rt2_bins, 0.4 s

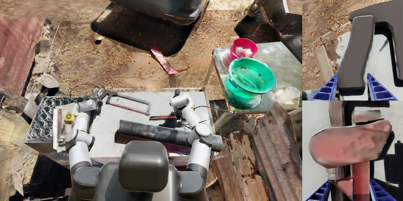R 504 -239 16, 8 -13 -99, -100 -7 -7, 56. L 613 398 18, 62 -2 -78, -31 -92 -23, 45. Camera 23 -49 1208, 45 1 -89, 3 -100 0

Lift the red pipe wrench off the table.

0 126 131 165 129 128 128 156 128 126 128 128 128 127 194
